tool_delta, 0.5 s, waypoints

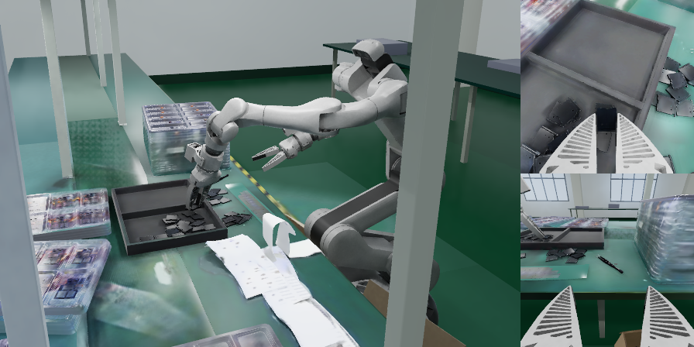R -3 739 2147, -87 40 -29, -33 -2 94, 119. L -227 742 1729, -33 90 30, 67 0 74, 33. Camera 794, 0 34 94, 100 0 0

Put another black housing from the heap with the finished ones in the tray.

R500500500500500500501 L496517480501496499521
